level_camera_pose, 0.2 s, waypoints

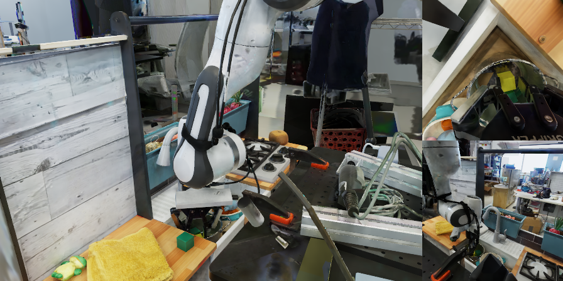R -39 594 783, 0 100 -4, -98 -1 -17, 41. Camera 646, 0 37 93, 100 0 0
R490648446500600496402499483041

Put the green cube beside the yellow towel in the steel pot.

R491640446500600496402499482041
